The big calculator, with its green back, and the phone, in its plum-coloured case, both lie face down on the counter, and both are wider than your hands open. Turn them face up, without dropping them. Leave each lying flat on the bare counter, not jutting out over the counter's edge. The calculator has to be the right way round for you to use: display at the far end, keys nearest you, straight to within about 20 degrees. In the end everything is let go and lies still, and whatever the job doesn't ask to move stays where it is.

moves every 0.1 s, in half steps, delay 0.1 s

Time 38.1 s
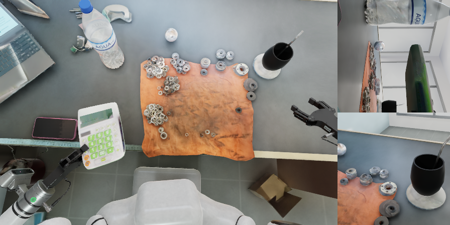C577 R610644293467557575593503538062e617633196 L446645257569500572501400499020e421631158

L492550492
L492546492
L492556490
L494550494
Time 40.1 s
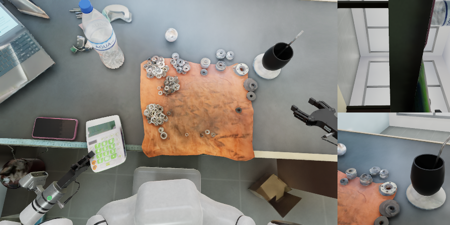C577 R610644293467557575593503538062e617633196 L442670253569500572500400500038e420642168

hold
hold
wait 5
L503504472500492500523
L503506442500484500523
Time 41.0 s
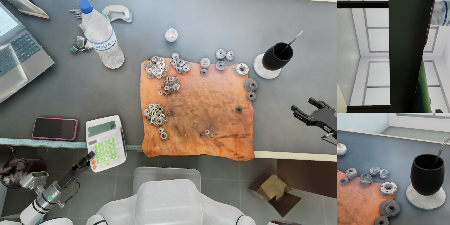C577 R610644293467557575593503538062e617633196 L442670252568500574501400499046e422641166

L504506452498488498515
L518508459500486498500
L534510452500480500500
L528508463498484496500
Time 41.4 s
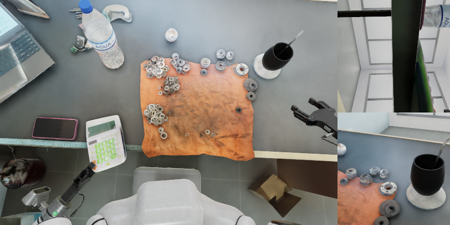C577 R610644293467557575593503538062e617633196 L446672241559501581501400500061e432639159

L533508472500486498500
L547512470502482500500
L539510474500486498500
L520514491500492498500
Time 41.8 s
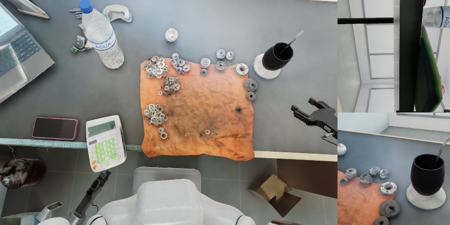C577 R610644293467557575593503538062e617633196 L453675236551500586500400500061e444638155

L512524497
L508524504
L501512512
L495506520
